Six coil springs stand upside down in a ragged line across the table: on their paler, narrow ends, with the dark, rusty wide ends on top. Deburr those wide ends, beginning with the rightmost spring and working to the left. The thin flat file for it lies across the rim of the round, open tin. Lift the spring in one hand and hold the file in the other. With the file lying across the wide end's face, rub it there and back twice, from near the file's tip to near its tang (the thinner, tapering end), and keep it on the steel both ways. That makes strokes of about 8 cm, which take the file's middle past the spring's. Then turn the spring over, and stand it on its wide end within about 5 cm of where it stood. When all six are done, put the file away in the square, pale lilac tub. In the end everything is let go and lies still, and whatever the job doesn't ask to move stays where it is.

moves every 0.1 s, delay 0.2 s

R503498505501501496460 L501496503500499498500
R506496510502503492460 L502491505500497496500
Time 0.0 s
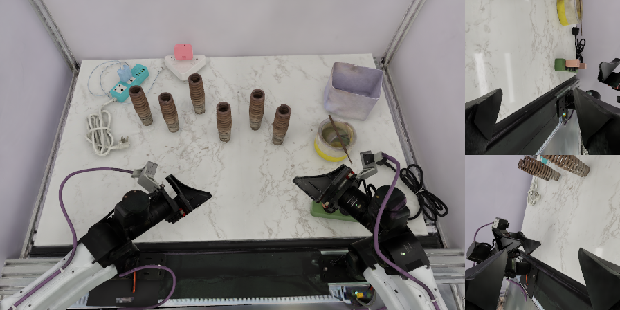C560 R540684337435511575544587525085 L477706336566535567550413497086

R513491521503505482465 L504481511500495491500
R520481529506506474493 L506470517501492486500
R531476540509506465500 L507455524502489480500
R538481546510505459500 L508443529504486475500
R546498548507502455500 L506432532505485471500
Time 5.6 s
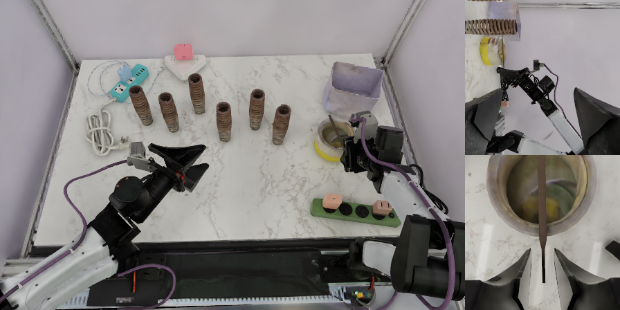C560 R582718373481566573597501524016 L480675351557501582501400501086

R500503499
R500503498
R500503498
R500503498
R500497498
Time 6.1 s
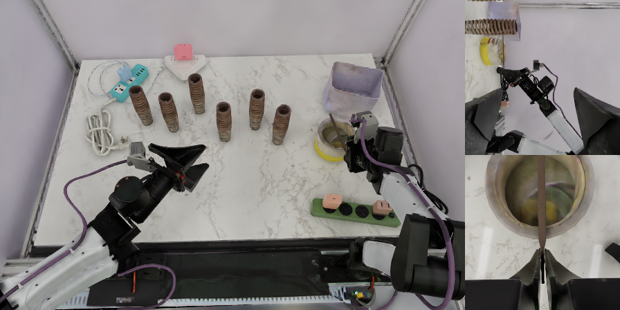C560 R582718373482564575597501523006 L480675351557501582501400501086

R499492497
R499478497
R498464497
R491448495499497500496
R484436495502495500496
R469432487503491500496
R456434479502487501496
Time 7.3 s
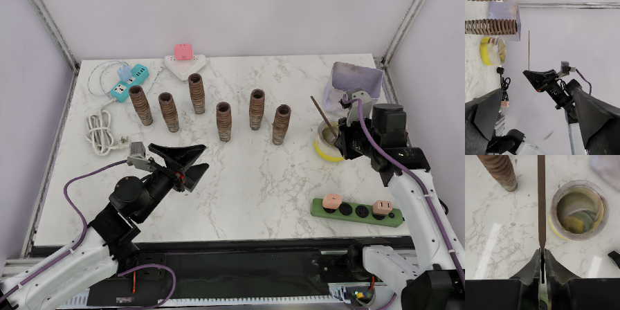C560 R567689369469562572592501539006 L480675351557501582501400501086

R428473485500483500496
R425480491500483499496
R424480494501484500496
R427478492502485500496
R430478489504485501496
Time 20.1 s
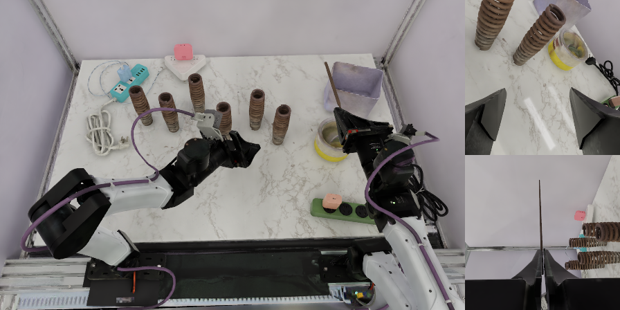C560 R561662372489499599501600501003 L509695372562520576573450453076

R505491502 L523511522523503530500
R504490502 L523513525519502525500
R504491502 L520511525514500516500
R503494501 L518507524510499509500
R502499501 L514496516508499503500
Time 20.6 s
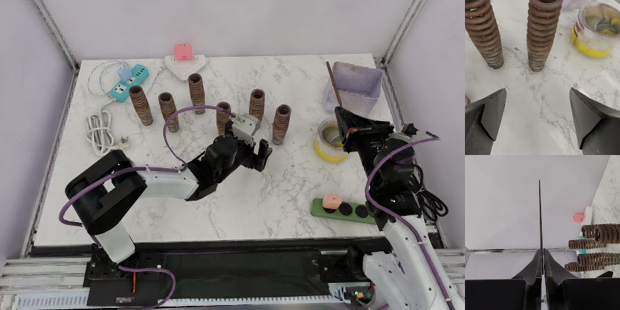C560 R562661373491500600500600500003 L518705378560526576580492440076

L510487511506499499500
L507483506506499498500
L506482505505499497500
L506483504505499497500
L506484504504499498500
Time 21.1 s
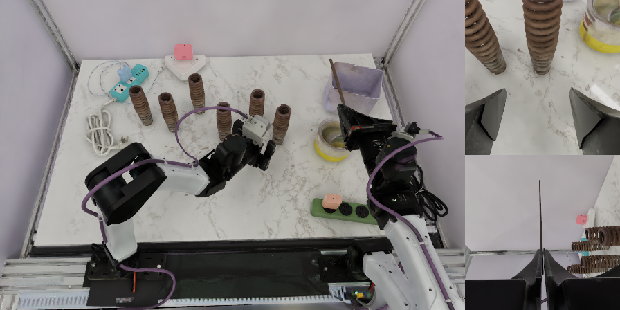C560 R563660373492499600500600501003 L521709382559527576579500439076

L505486504503499498500
L503490503
L501496500
hold
hold
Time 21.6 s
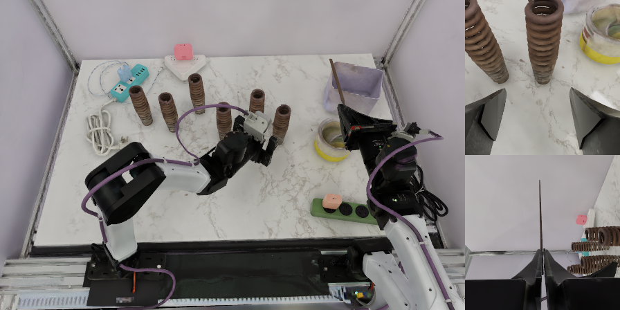C560 R563660373492499600500600501003 L522705384558523578580501440076

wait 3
L504502503
L509505507
L518510517
L527518526
L528524529
L526524528
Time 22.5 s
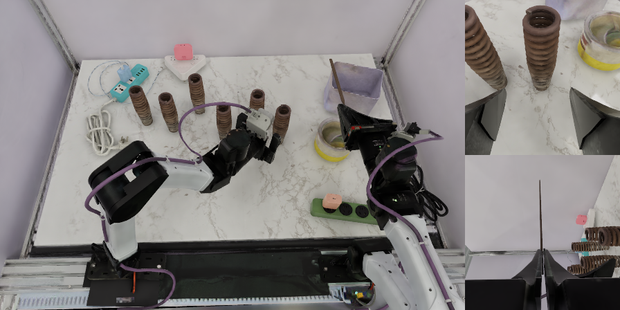C560 R563660373492499600500600501003 L525704386558521578580500440076

L521518525
L518514526
L512514522
L507517519498501503500
L502519511497501504500
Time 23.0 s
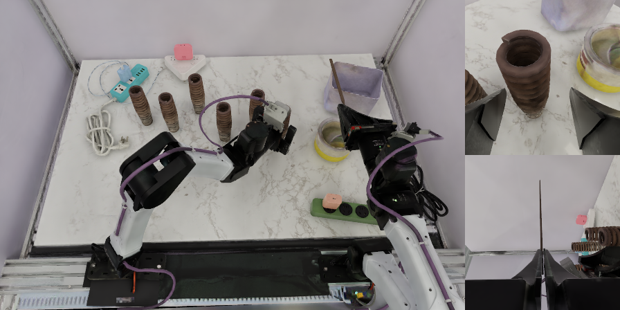C560 R563660373492499600500600501003 L536708396558520579580500440076

L499518506497501504500
L498517504497501503500
L498515504497501503500
L498515504497501503500
L498515504497501503500
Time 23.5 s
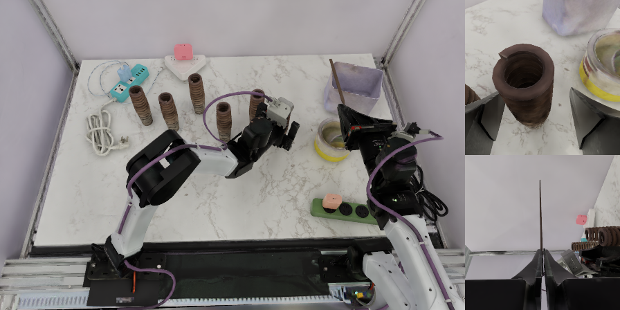C560 R563660373492499600500600501003 L538708399558520579581501441076

L497514503497501503500
L497511502498501502500
L499505500
hold
L501499499
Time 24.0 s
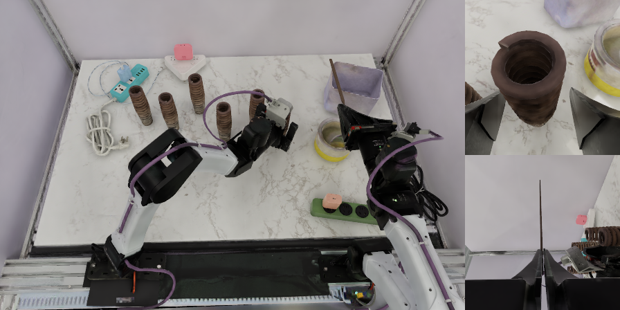C560 R563660373492499600500600501003 L537712400558523578580501440076

hold
hold
L500499500500500500460
L500499500500500500460
L500499500500500500460
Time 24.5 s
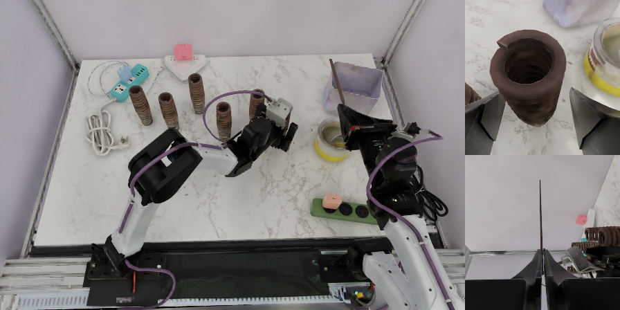C560 R563660373492499600500600501003 L537712400558523578580501440071

L501499499500500499460
L500499499500500499460
L500498499500500499460
L500499499
hold
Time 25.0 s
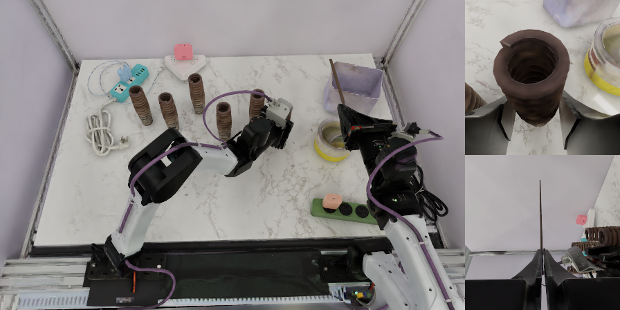C560 R563660373492499600500600501003 L537712400558523578580501440047

L503479502504499495490
L506458505507499491490
L507431506510499487490
L509403507514499483490
L508374507517499479490
L508347507521499474490
L505347504519499476490
L500362499516499479490
L486389485511499485490
L473413472507500490490
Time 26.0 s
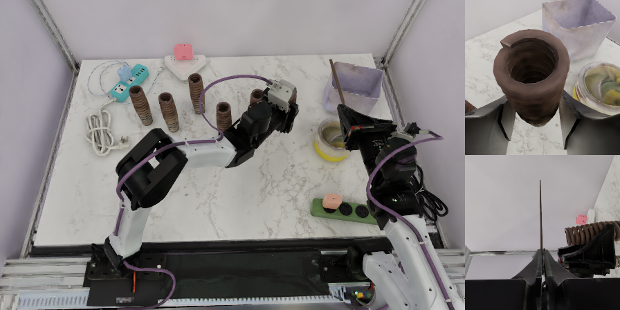C560 R563660373492499600500600501003 L540687402560509579580498440047

L454447466504500495490
L439473465502500498490
R495500498500498500498 L430493467501500501490
R489499497500496500498 L428504471501501502490
R474499493500490500498 L426505474501501503490
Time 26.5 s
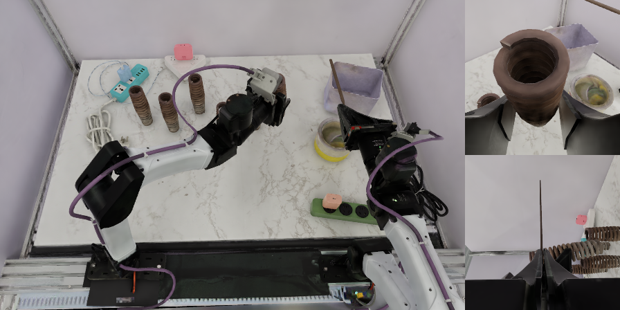C560 R563660373492499600500600501003 L527672392561506579579497439047

R460500489499484500498 L428502472502502502490
R450499486499479500498 L431497470503504501490
R445498484500477500498 L432497468503505501490
R443497483500476500498 L444501472502505501490
R440495482501475500498 L456506475500505502490
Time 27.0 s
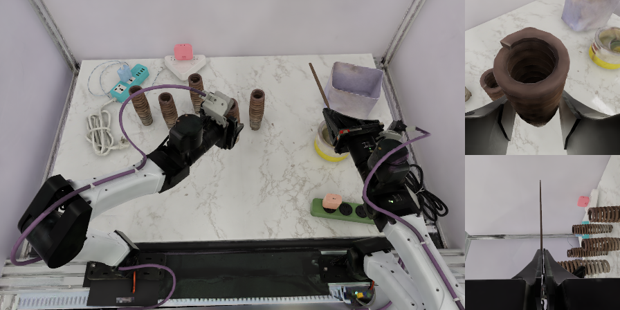C560 R552660370478499597500600501003 L497683382559518579580500441047

R441491481502475500498 L479503484501505501490
R441486481503475501498 L494500490501505500490
R442482481504474502498 L502494495503504499490
R441476480505474503498 L503488498505503498490
R445474479506476504498 L502486500506502497490
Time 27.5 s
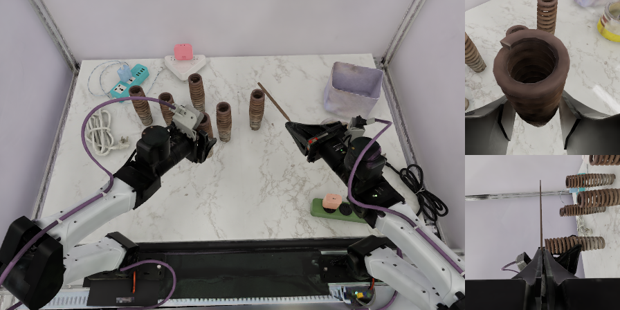C560 R530666364449506586502600495003 L482688374559524577579499439047

R448475477506478504498 L501485501506502497490
R457477476506484504498 L501485501506501497490
R464479476506488504498 L500485502506501497490
R472481477506493504498 L500487502505500497490
R478483480505497503498 L500491502504500498490
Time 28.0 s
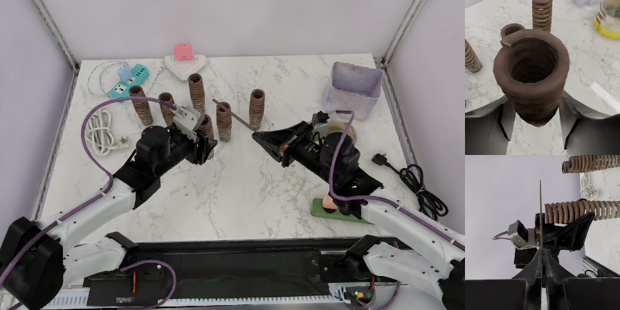C560 R510665357428506569503600495003 L483688374561524575578500437047

R485486486504501503498 L500496502
R490489490503502502498
R496490497503503502498
R499492501502503501498 L500503500
R500492502502503501498 L500503500
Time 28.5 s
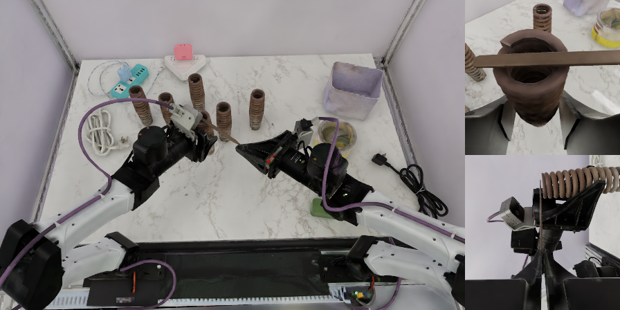C560 R502664348423502564501600498003 L483684374562519576577501437047

R500493501 L500503500
R499493500 L500503500
R499493500 L500503500
R499493499 L500503500
R499493499 L500502500
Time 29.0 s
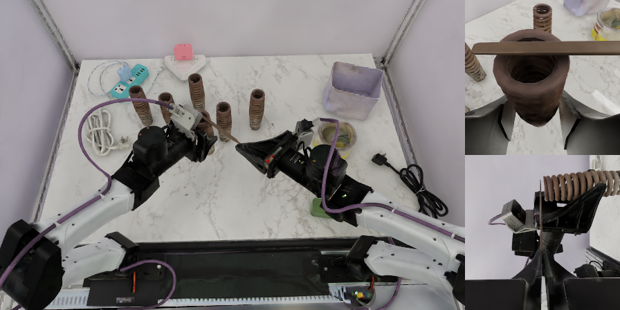C560 R502663349425501566501600499003 L483684374562519576577501437047

R500493500 L500502500
R500493500 L500502500
R500494500 L500502500
R500495500 L500502500
R500497500 L500502500
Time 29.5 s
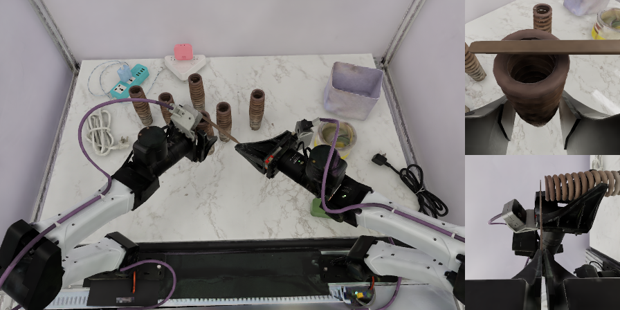C560 R502663349425501566501600500003 L483684374562519576577501437047

L500502500
hold
hold
hold
hold
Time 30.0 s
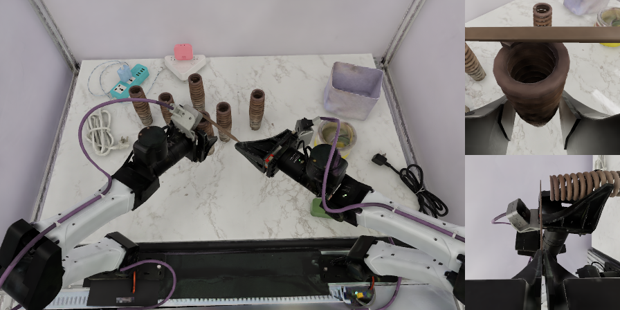C560 R501662349425500566500600500003 L483685374562519576577501437047

R501505499
R502510498499499499498
R502520498497499497498
R502532498495499494498
R503546498493499491498
R503556497490499487498
R503552497491499488498
R502550497490499487498 L500498500
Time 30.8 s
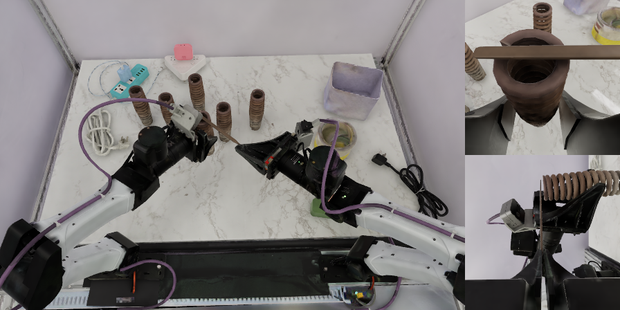C560 R502665349425502566502600499003 L483685374562520576577501437047

R499547500491499488498 L501495501
R497545503491499488498 L501493501
R487544510491499489498 L501493501
R480541517492499489498 L501492501
R471536524492499490498 L501492501503500498490
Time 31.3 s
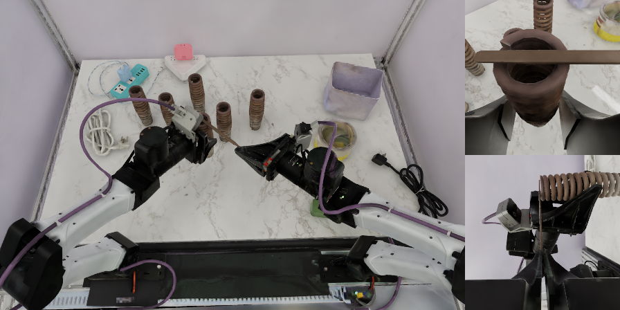C560 R501667349425503566503600498003 L482687374561522576578500437047

R468531528494499492498 L502491501503500498490
R468533527493499492498 L502491501503501498490
R470532525494499492498 L502491502503500498490
R478531519493499492498 L501491502503500498490
R485532513493499492498 L502492501
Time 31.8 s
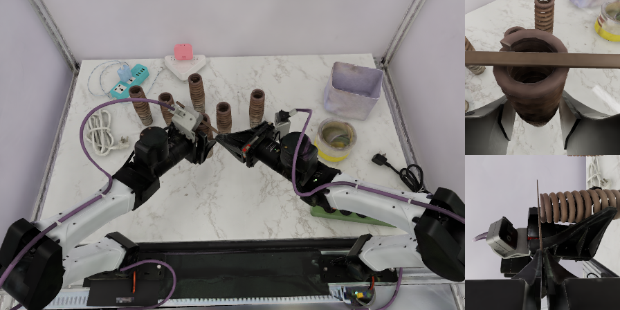C560 R489668359425504566503600498003 L482687374561522576578500438047

R497536503492499490498 L501493501
R505540496492499489498 L501495500
R516543486491499488498 L501496500
R525544478490499488498 L501497500
R536546469490499487498 L500497501
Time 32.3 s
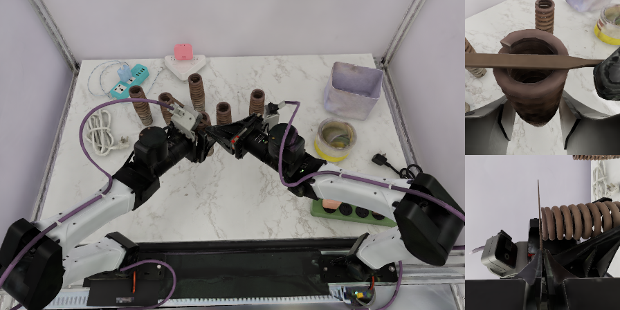C560 R484667363425502566502600499003 L482686374561520577578500438047

R540548465489499486498 L499498501
R539551466489499486498
R536553468488499485498
R528554476488500485498 L499502500
R521554482488500485498 L499502499
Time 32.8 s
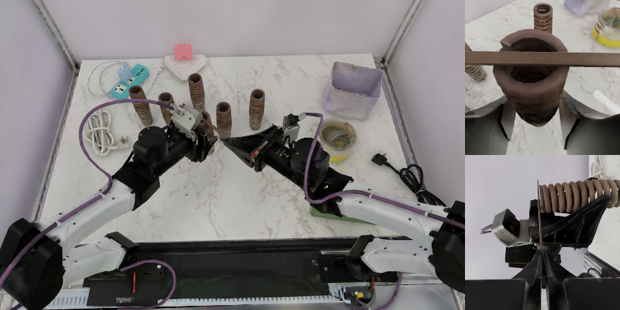C560 R496666353425502566502600500003 L483685374562518576578501437047

R509551493488500487498 L499502499
R501547500489500488498 L499502499
R489546510490500488498 L499502500
R480544518490500489498
R472540526491500490498
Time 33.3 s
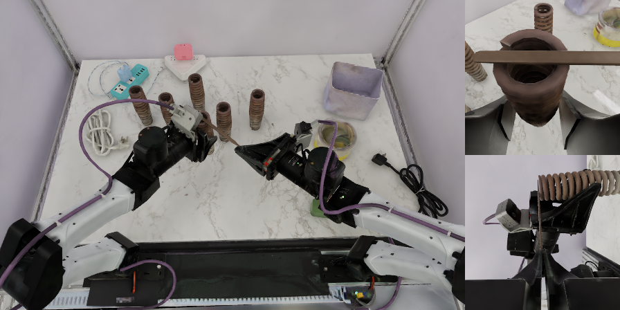C560 R501666349425502566502600500003 L483685374562519577578502437047

R468536529492500491498 L501499499
R469536528492500491498 L502497499
R471534526493500491498 L502495500
R479534520493500491498 L502495500
R485534515493500491498 L502495500
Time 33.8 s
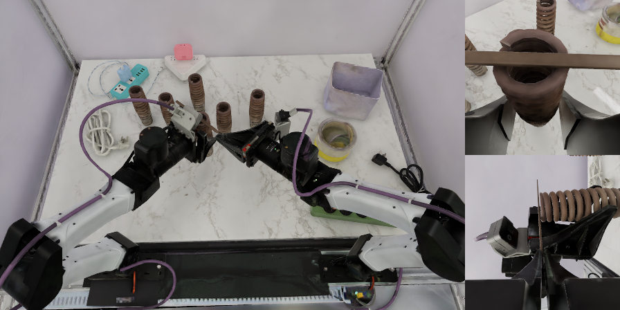C560 R489667359425503566503600499003 L482687374560521577579501438047

R497537504492500490498 L502495500
R505541497491500489498 L502496500
R517542487491500489498 L501496501
R527544479490500488498 L501496500
R537546470490500487498 L501497501
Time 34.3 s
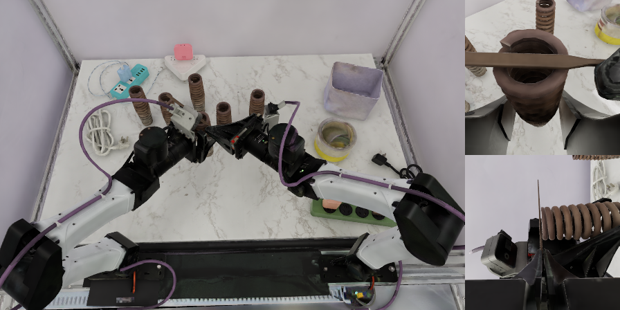C560 R484667363425502566502600499003 L482686374561521577578500438047

R541548466489500486498 L499498502
R539550468489500486498 L498500502
R537553470488500485498 L497501502
R528554477488500485498 L498503502
R522555482488500485498 L498503501
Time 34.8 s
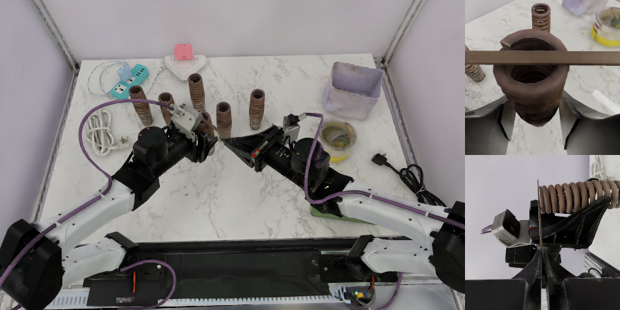C560 R496666353425501566502600500003 L483684374563518576577501436047

R512547491490500488498 L498504501
R505539496491500490498 L498504501
R502519499495500495498 L499504500
R501499500498500499498 L499504500
R508488502499502501498 L499504500
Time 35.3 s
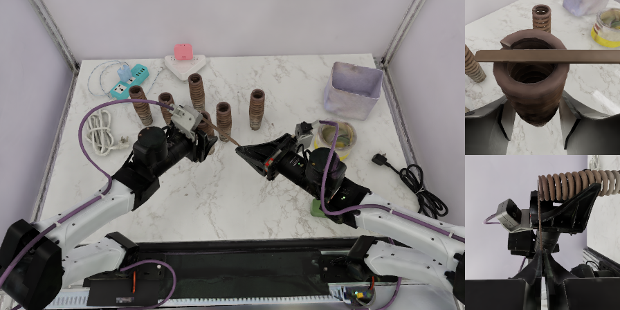C560 R502665348425501566502600500003 L483684374562518576577501436047

R515478505500505502498 L499504500
R534481512500511502498 L501505498
R549491520499518501498 L501506498
R563505528496524499498 L500509496498503505490
R567516530494526497498 L498511495497505508490
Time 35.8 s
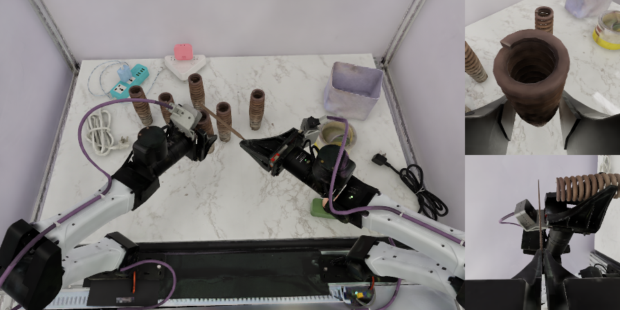C560 R506657349428496569498600504003 L483684375561517577578501438047

R569526531492526496498 L496518490496511518490
R568533532490526495498 L495525485496517526490
R567535531489525496498 L492532480495522533490
R566534530489525497498 L490539476494526538490
R565532529489524498498 L489545472492528541490
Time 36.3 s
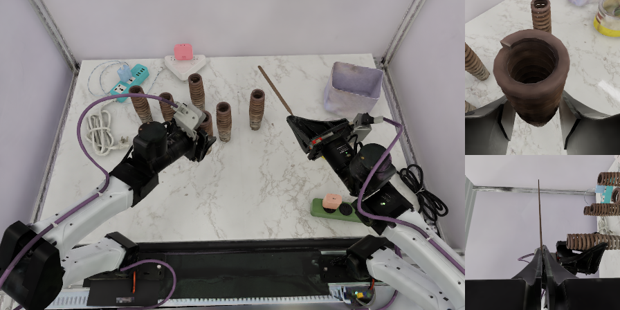C560 R533651361456490589497600509003 L482685374564525573573510433047

R564531528490523499498 L489549470491529542490
R552529523491518500498 L487554468489529543490
R540526518491513500498 L486557465488529544490
R520525510492506501498 L484555464488530544490
R507523506493501501498 L484552463489530544490
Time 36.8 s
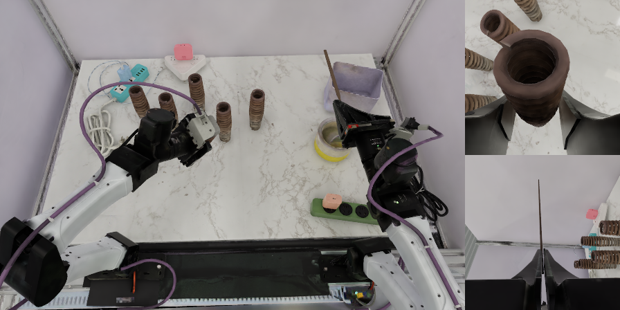C560 R560653371490493599501600508003 L479692369563554556545534417047

R500521503493499501498 L479550465490529545490
R499521502494498501498 L476549465490528545490
R499521502494499501498 L473547465490527546490
R499521503494499501498 L471546465489526546490
R500520503494499501498 L468544465489526547490
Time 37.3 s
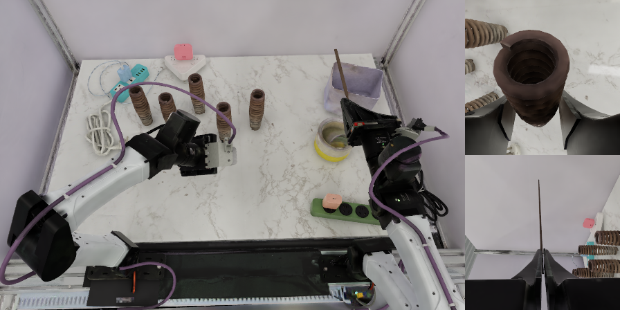C560 R563654372493494600501600506003 L479705362547581535500540408047

R500514502495499501498 L466542466489526548490
R500509501497500501498 L463540466490526549490
R500504500 L461537466490525549490
R500502500 L460531469491522544490
L459524473491518540490
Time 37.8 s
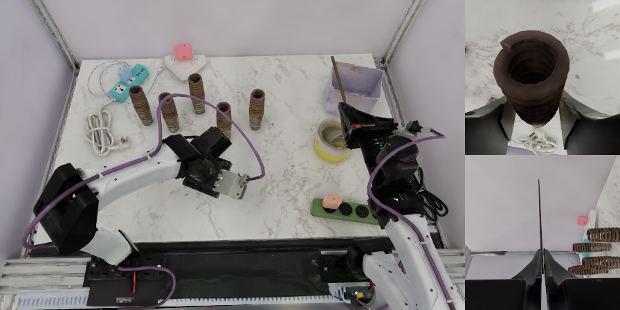C560 R563658373493499600500600501003 L477717354516596523458527413047

L461515479492512531490
L463509482493507525490
L465505484493505521490
L466505483492504519490
L467505483492504518490
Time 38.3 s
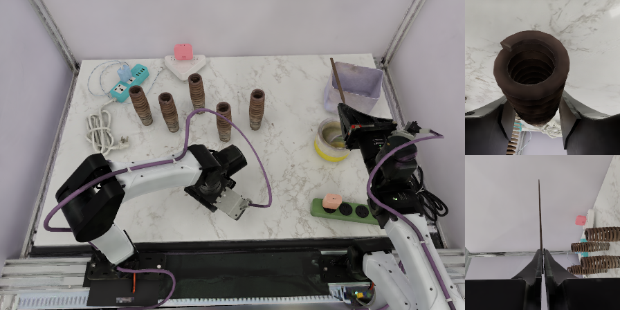C560 R563659373493500600500600500003 L475723351497598521441515421047

L467506482491503518490
L468506482491503517490
L471506483492502515490
L476503484493501512490
L480502486494500509490
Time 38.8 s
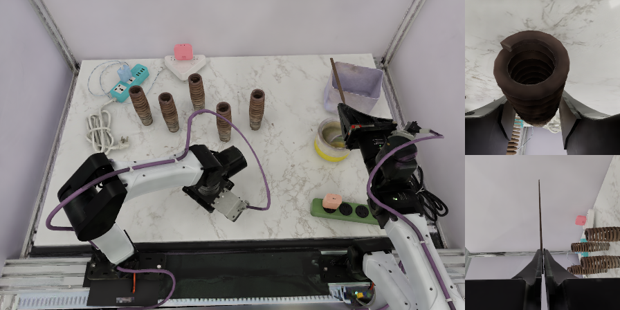C560 R563659373493500600500600500003 L473723351492597521439512422047

L483502488495500508490
L486502490496500506490
L490502493497500504490
L494502496
L498501498
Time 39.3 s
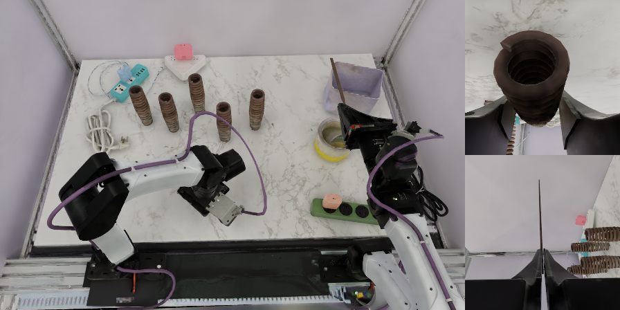C560 R563659373493500600500600500003 L467724347484597516437502423047

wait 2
L502500501
L502499501
L502501501
L502503501
L502510500
L503516500499499498490
L503522500
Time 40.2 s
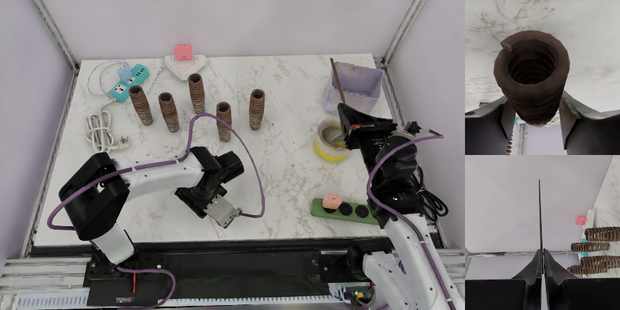C560 R563659373493500600500600500003 L466725346481597515437500423047

L505525500
L506523500499500497490
L507519500499500497490
L508512501499499496490
L508507501499499496490
